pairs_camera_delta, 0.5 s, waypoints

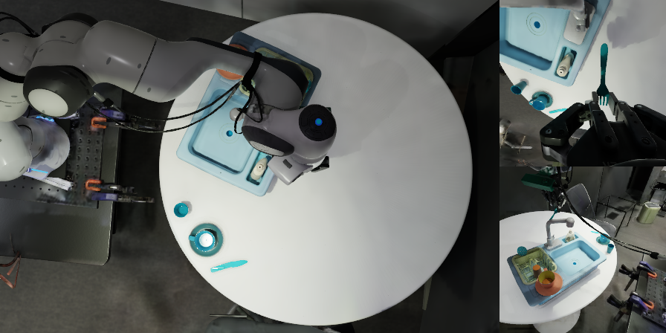R 115 8 1277, -2 25 97, 100 4 1, 20. Camera 1516, 0 -7 -100

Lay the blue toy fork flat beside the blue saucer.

position x=-100 y=+165 z=+70 rotation rx=+14.1 ry=-2.3 rz=-12.5 grip=-20
